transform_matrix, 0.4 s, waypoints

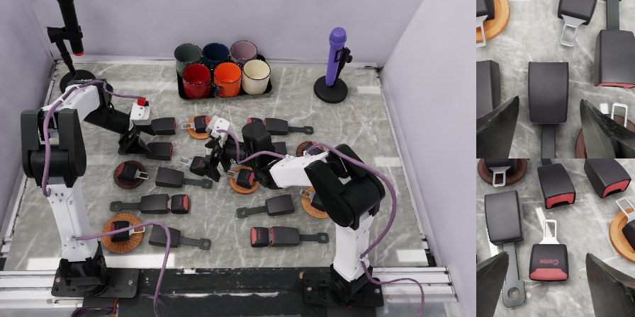R 337 63 82, 27 91 -31, 96 -29 0, 80. L 383 218 74, -2 -85 -53, -100 2 0, 62. Camera -165 12 963, 49 -4 -87, 2 -100 6
right matrix: 0.085 0.958 0.273 0.337 0.296 -0.286 0.911 0.063 0.952 0.004 -0.307 0.082; gripper: 0.080
left matrix: -0.010 -1.000 -0.021 0.383 -0.529 0.023 -0.848 0.218 0.848 0.002 -0.529 0.074; gripper: 0.062

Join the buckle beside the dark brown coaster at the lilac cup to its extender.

right matrix: 0.086 0.961 0.265 0.337 0.301 -0.278 0.912 0.063 0.950 0.002 -0.313 0.030
left matrix: -0.005 -1.000 -0.014 0.384 -0.533 0.015 -0.846 0.218 0.846 0.004 -0.533 0.025; gripper: 0.061
